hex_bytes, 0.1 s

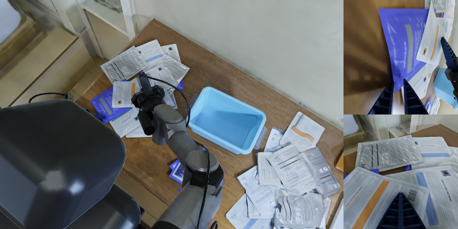R -111 1014 502, -32 57 76, 91 -3 40, 0. L -267 1025 373, 68 63 37, 56 -78 30, 14. Camera 1041, 0 93 36, 100 0 0

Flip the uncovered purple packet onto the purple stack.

800800800800800800FFF7FE7F07FA80B7FF801FFF
